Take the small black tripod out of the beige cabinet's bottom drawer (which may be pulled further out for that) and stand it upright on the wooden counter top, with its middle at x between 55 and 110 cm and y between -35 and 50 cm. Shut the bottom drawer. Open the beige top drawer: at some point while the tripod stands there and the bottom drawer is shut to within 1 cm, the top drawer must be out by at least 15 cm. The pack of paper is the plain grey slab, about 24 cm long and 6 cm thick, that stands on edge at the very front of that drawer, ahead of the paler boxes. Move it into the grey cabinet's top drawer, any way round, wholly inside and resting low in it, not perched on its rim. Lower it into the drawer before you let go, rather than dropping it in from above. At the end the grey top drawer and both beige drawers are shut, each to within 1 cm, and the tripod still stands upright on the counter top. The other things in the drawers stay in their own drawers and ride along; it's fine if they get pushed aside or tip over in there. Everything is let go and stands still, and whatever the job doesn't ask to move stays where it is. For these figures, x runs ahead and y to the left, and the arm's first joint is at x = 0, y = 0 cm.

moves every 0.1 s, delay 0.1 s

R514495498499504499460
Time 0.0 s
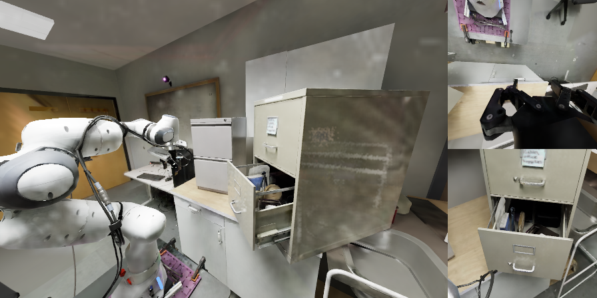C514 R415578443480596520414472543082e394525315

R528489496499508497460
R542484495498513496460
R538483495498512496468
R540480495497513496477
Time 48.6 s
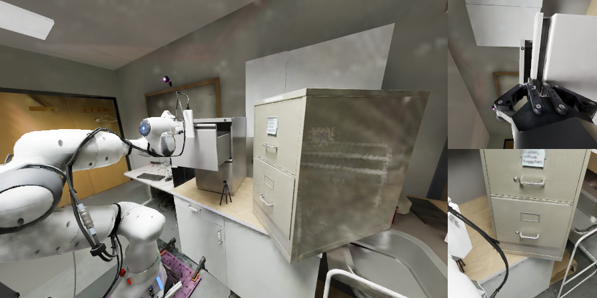C514 R457508465539504592499600496014e391530309

R499498495
R500498495
R500498495
R500498495
R499499496500500500514
R499500498500500500508
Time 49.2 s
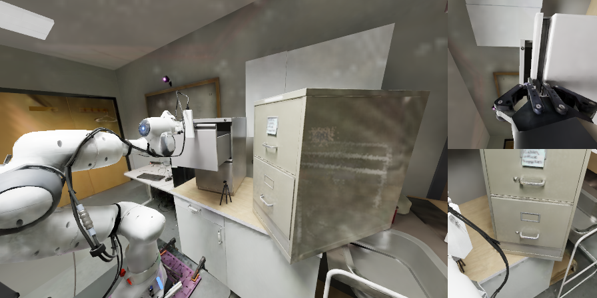C514 R457508465539504592499600496014e391530309

R499500497500500500508
R498499496
R496498490
R493497484
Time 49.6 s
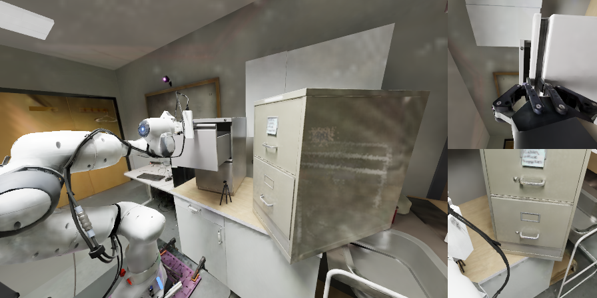C514 R457509464539504592499600496022e391531308

R491498471499500500523
R490499459499501501523
R505502457497506503520
R520506459495511504512
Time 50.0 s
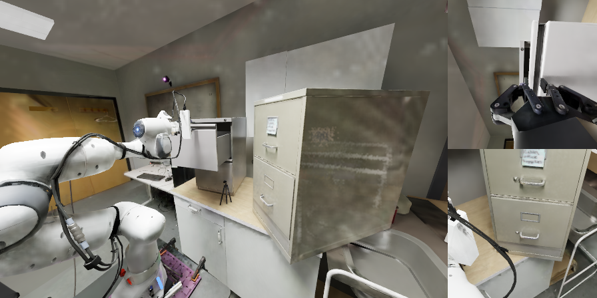C514 R455509458539504592498600496037e388537303

R532508465494514505500
R543509470494517506500
R547509474494519507500
R549508476494519507500
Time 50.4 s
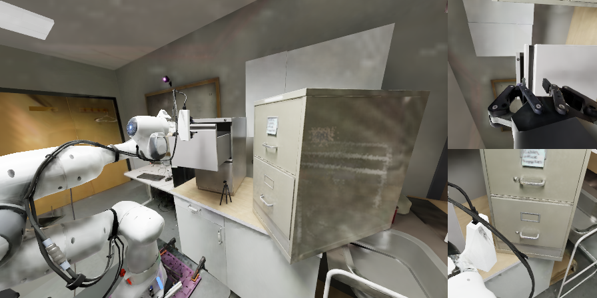C514 R463512448549511587493599492045e380544301

R548506477493519507500
R548503478493519507500
R549501479493519507500
R550500481494518506500
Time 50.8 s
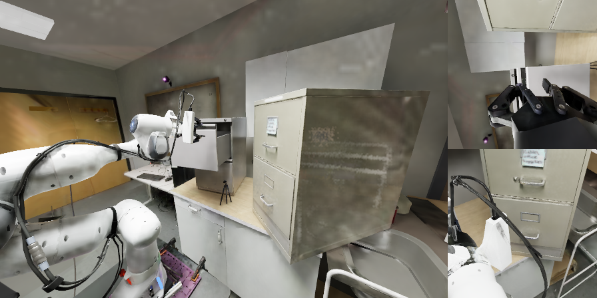C514 R475516440562519576484598488045e371544307

R552500482494517506500
R553500483494516506500
R542498489495512505500
R542497489495511505500
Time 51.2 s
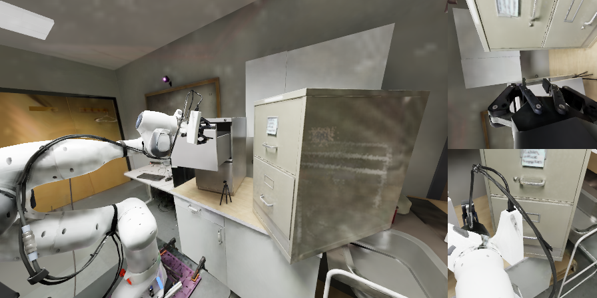C514 R488519433571526566477596487045e366540315

R544498487495511505500
R549499483495513505500
R543497485496511504500
R546498484496511504500
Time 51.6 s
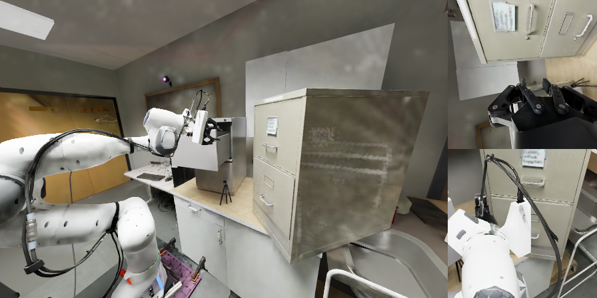C514 R498521429576531558472595485045e365535322

R548498483496511504500
R552499480495512505500
R545497484496510504500
R546497484496511505500
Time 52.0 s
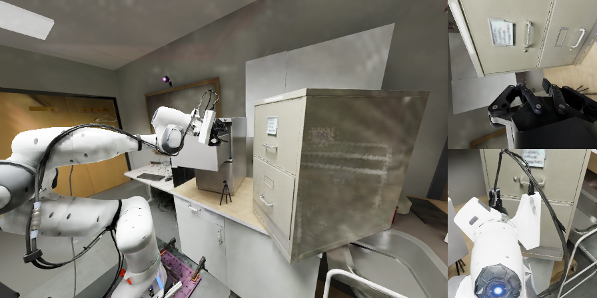C514 R509523424579535550468594485045e367530329

R548498483496511505500
R552499480495512505500
R545498484496510504500
R546498484496511504500
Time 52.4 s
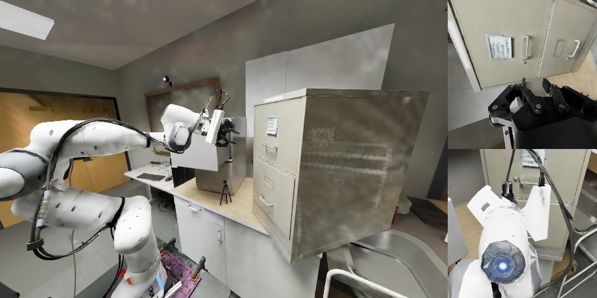C514 R520525419582540541463592485045e370525336

R548499483496511505500
R552500481495513505500
R544498485496511504500
R547501491496509503500
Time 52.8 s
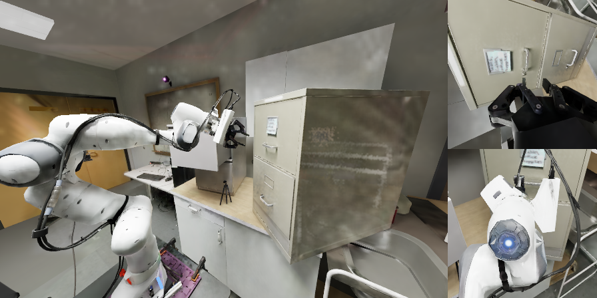C514 R530527414584544533458590486045e375520343

R549505496497507503500
R545505498498506502500
R546506503499504501500
R546507507499503500500
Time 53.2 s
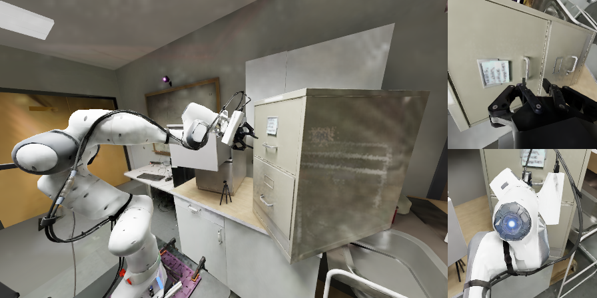C514 R540531412584547527455588486045e382516349

R544507508
R542506509
R537504507
R533501506
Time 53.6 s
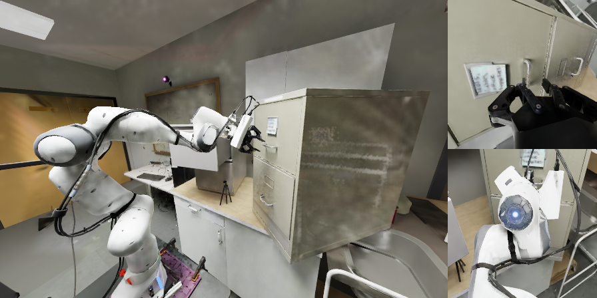C514 R549535414584548526454588486045e390513353

R525497504500502498460
R519494502500502498460
R515492501500502498460
R512491500500502499467
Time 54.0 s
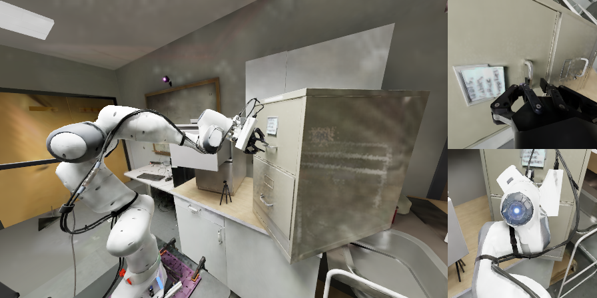C514 R554536415584547526455588486024e395511355

R511495500499502500476
R510499500499502501485
R508501499499501501489
R508501499499501501489
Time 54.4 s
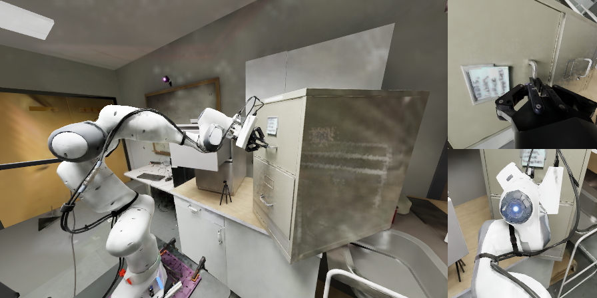C514 R554535416585547525455589487010e395511356

R508501499500501501489
R508501499
R508501499
R508501499
R508501499
R502501498
R496501496
R484501493
R472501489
R457501486499501502490
R443502482499501504490
R442502481499501504490
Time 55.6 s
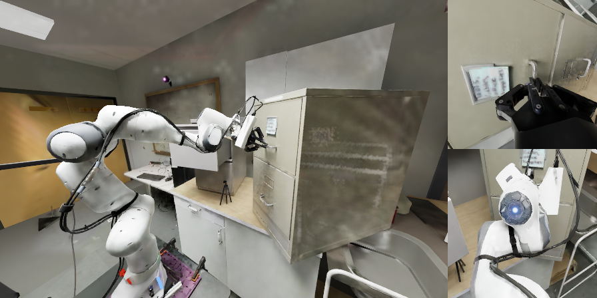C514 R553535415585547525455588486010e393512355

R434502479499501505490
R430502478499501506490
R437502480499500506490
R436505480500500506500
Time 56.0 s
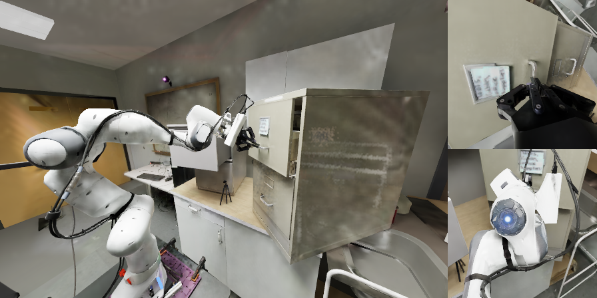C514 R540534411584550522452587485002e382516351

R440506482501499506500
R500500500500500500500
R500500500500500500500
R508503503
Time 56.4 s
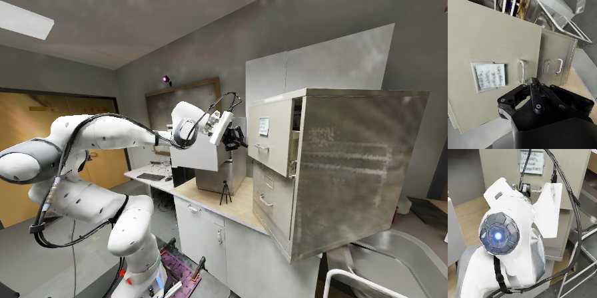C514 R528533407583552521450585484000e371522346

R506503501
R504498501
R503495500
R503495500
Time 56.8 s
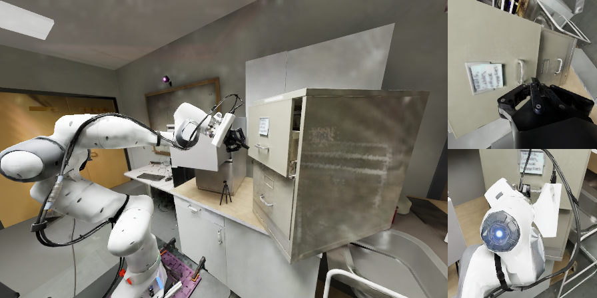C514 R530535408582553521449585484000e372521347

R503495500
R503496500
R502498500
R502499501
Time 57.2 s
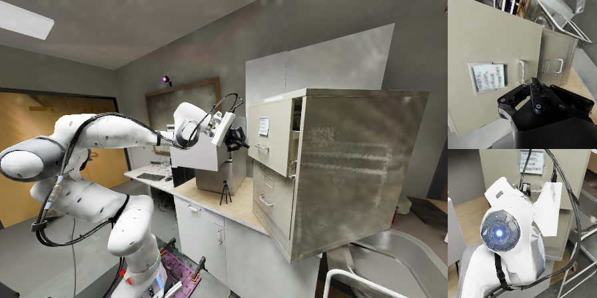C514 R530534408582553521450585484000e372521347

hold
hold
hold
hold
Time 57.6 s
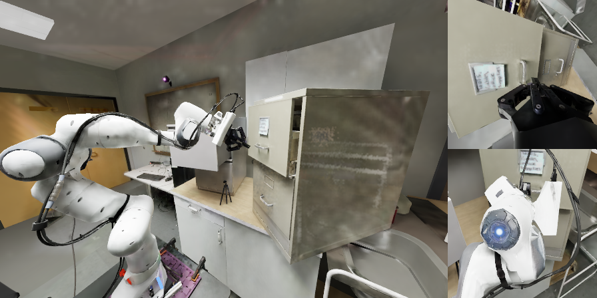C514 R531534408583553521450585484000e373520348

hold
R506500501501500500537
R513499503501499500537
R519499504501499500534
R524500505501499500525
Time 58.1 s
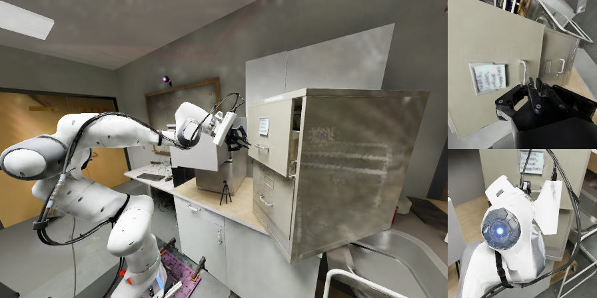C514 R532533408583552521450585485015e374520348

R526500505502499500517
R527500505502499500508
R526500505
R524500504
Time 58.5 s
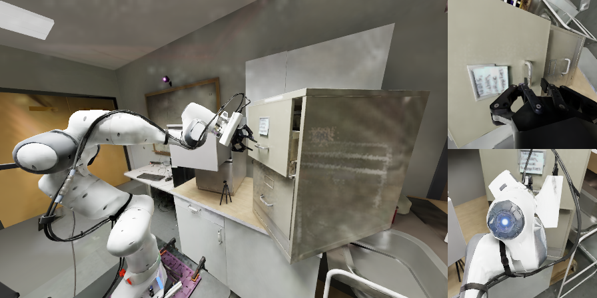C514 R538533410583551522451586486036e380517350

R521502504
R517503503
R515505503
R514506502
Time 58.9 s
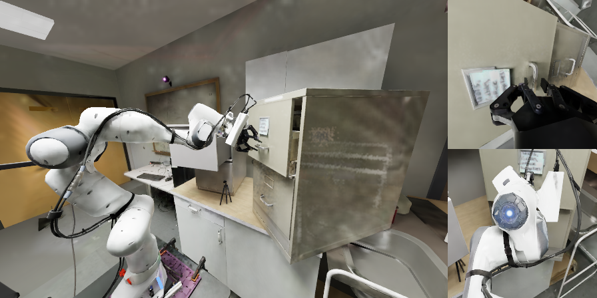C514 R545535412583551522450586486036e386514353

R509504501500499500463
R506502501500499500463
R502499500500499500466
R501498499500499500475
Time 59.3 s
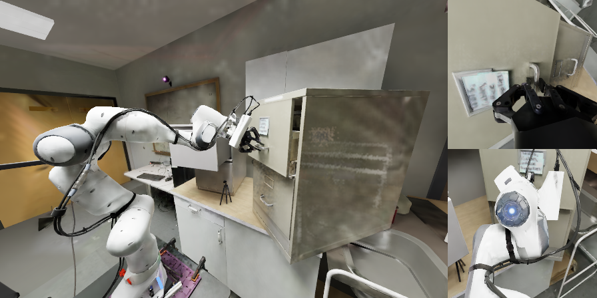C514 R547536412583552522450586486020e388513353

R500497499500499500484
R500495499500499499487
R500495499500499499487
R500495499500499499487
R500495499
R500495499
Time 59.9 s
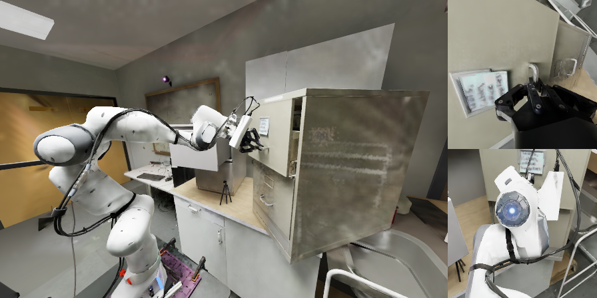C514 R547537412582552523450585486012e388513353

R500496499
R500496499
R496496498
R491496497
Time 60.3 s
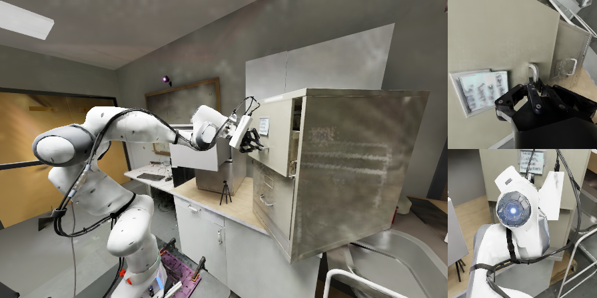C514 R547537412582552523450585486012e389513353

R484496495500500501490
R477496493499500503490
R469496491499500505490
R461496489498500507490
R452497486498501507490
R445496485498501507490
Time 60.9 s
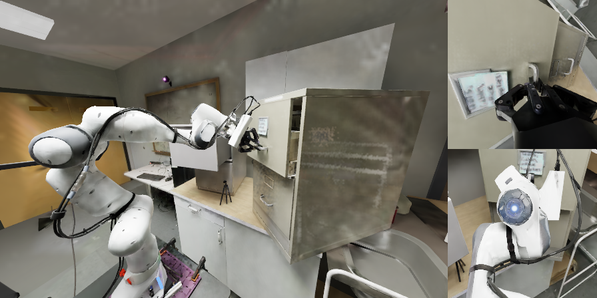C514 R545537412580555523447583485012e387514351

R439496483499501505490
R435496482499501504490
R433496481
R431496481
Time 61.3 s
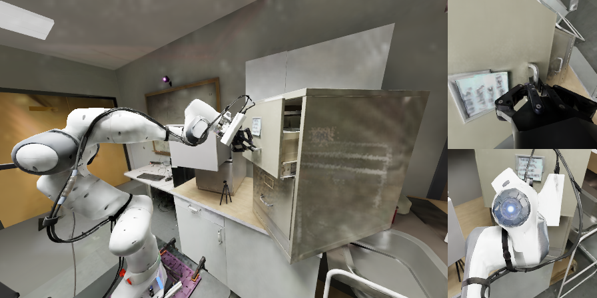C514 R535537409577560522442580483012e380517347

R431496481500501501490
R431496481500501501490
R432496481500501501490
R433496481500501501490
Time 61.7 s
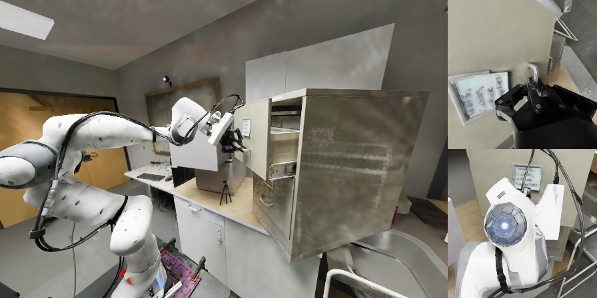C514 R523537406575562522440578483012e370523342

R434496481
R435496481500501501490
R437496481
R440496482
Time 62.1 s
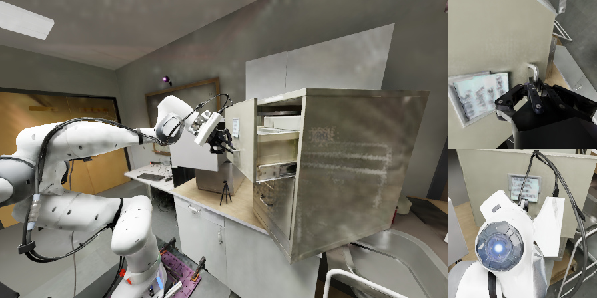C514 R510537402573564522438577482012e361532336

R450496484499502499490
R455496486
R461496487
R465496488
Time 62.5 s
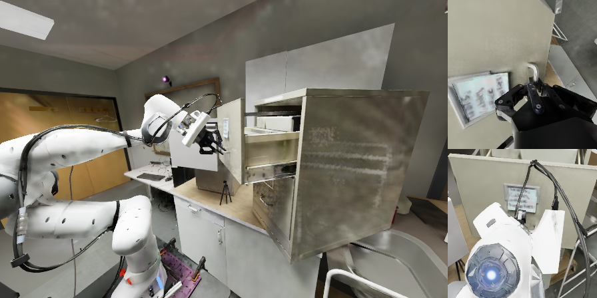C514 R499537400573565523438576482012e355540332

R471496489
R473496490
R474496490
R475496490
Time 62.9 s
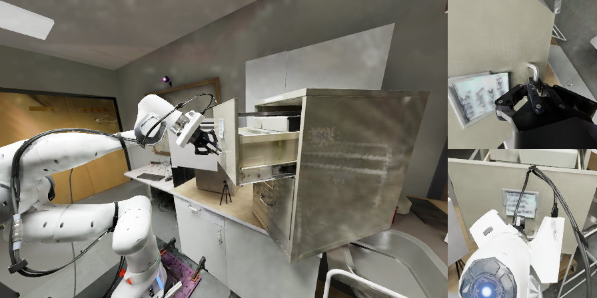C514 R495537398573565523438576482012e352544331

R475496490
R474496490
R476496491
R478496491
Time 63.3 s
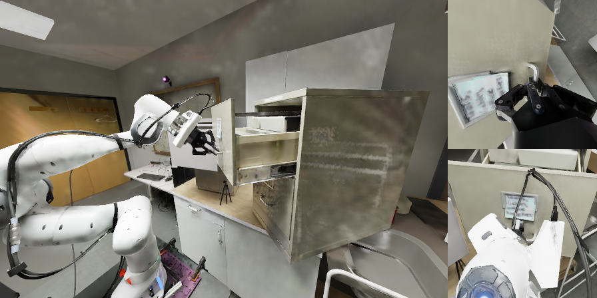C514 R492537398573565523438576482012e351546330

R481496492
R483496492
R485496493499503499490
R485496493499503499490
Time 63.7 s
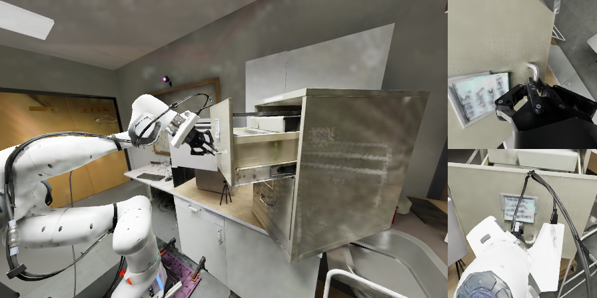C514 R491537397573565523438576482012e350548329

R485496493499503499490
R485496493499503499490
R485496493499503499490
R493497496499503499524
R500498500499503499524
R500498500499503499524
R500504499499503500516
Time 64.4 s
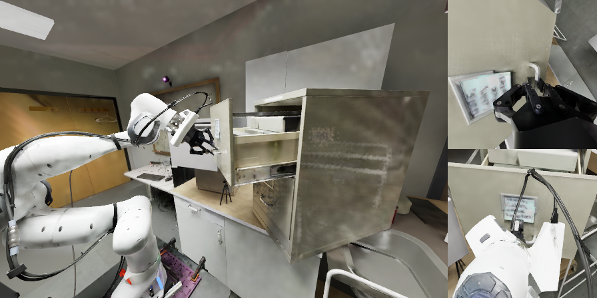C514 R491535397573564523439577482025e350548329

R494503497498503501507
R487500495498503502500
R482489494498503503500
R477480493497503504500
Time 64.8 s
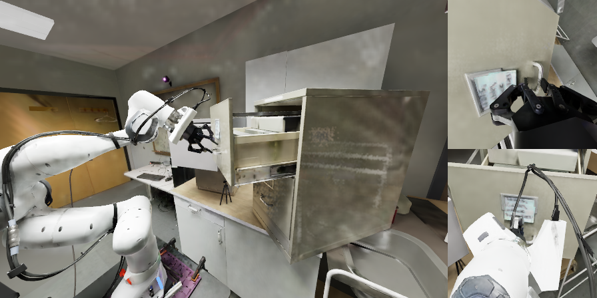C514 R490531397575562524440579483036e350548329

R480465495496503506500
R486453498496502508500
R493444502496502509500
R500440505495502511500
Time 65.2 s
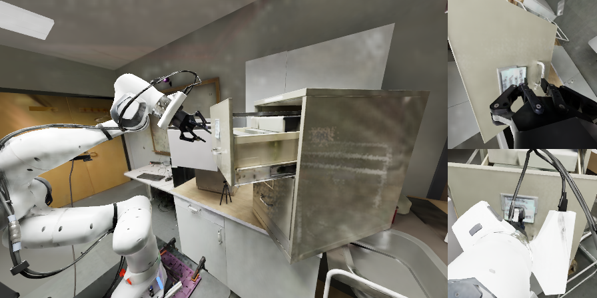C514 R483516394575562523441579483036e351546330

R505438507495502512500
R508437508495502513500
R512435509495502513540
R515434509496502512540
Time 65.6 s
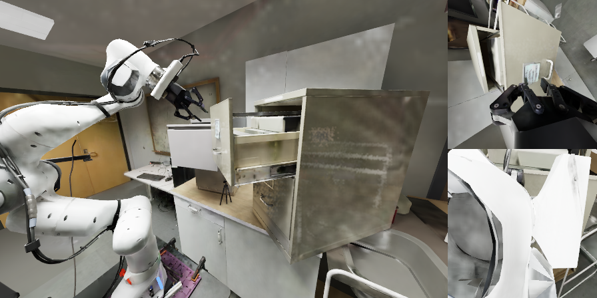C514 R482494393572566522437575482037e360534334

R521434510496502511540
R526434511496502510534
R537453514497503509526
R546471517497503508517
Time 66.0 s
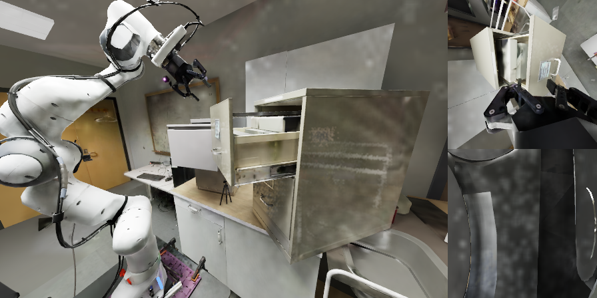C514 R486470395569570522433572480074e378519343

R552487518497503508508
R539498513497502507500
R538504512497502506500
R537507511498502506500
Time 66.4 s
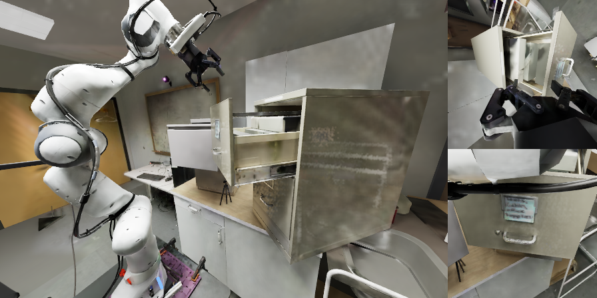C514 R499465399567572521431570479082e392512350

R539509512498503505500
R532510510498503505500
R536510511498502504500
R540510511498502504500
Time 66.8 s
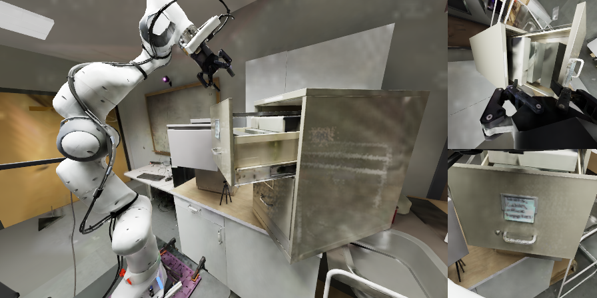C514 R509466403565573520430568479082e401510354

R545510512499502503500
R538509511499502503500
R538517511498502506500
R537524511497502509500
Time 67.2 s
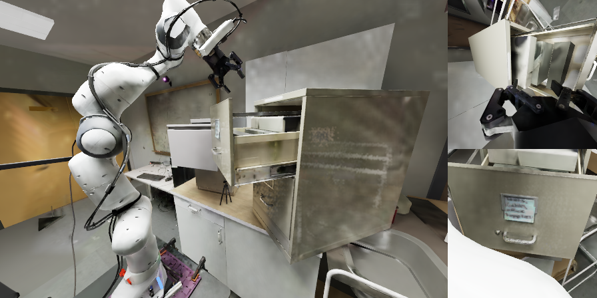C514 R520467406564574519429567479082e409509358

R534527510497502511500
R527538508496502515500
R521546506496502518500
R513544504496501518500
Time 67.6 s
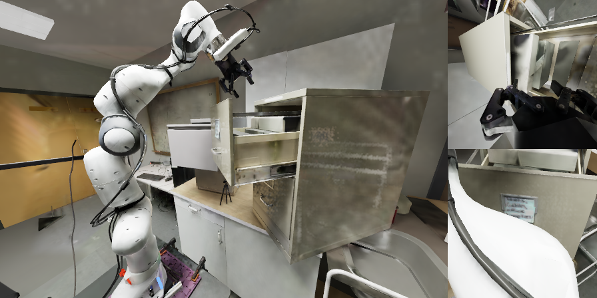C514 R529474408558580516424560477082e419510363

R506547502496501519500
R500549501496501520500
R497546500496501519500
R493548499496501520500
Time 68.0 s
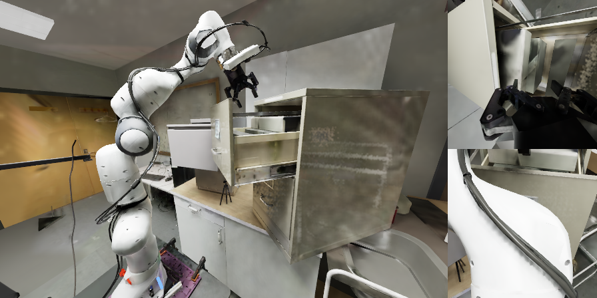C514 R532486409545589513415546475082e427511366

R491547498496502519500
R490544497496502518500
R491535497497502515500
R488531497497502514500
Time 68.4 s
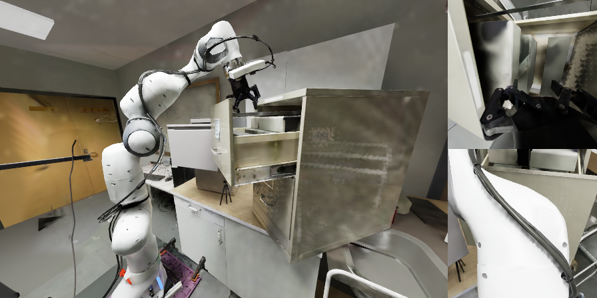C514 R531498409531595509409532473082e431512368

R486527496497502513500
R486524496497502512500
R487522496498502511500
R488520497498502511500
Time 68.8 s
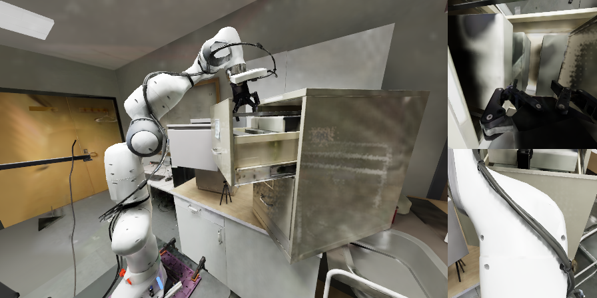C514 R528504408522597506407522472082e433512369

R489520497498502510500
R490519497498502510500
R490518497498502509500
R490517497498502509500
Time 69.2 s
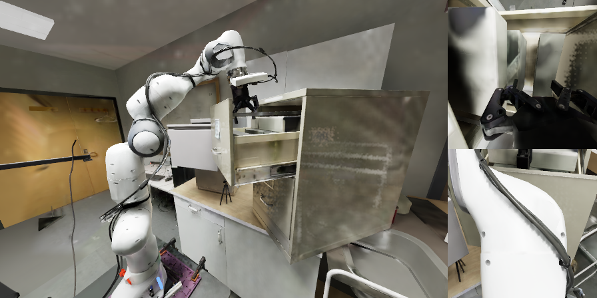C514 R527506408517598505406517472082e434513369

R491514497499502507500
R492512497499502506500
R493510497499502506500
R493510497499502505500
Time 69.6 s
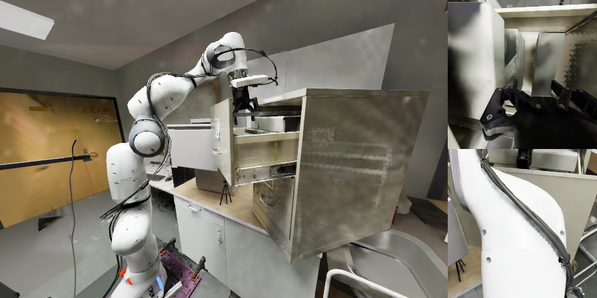C514 R526508408514599504405515471082e435513369

R493510497499502505500
R494509497499502505500
R495509498500502504500
R496507500500502503500
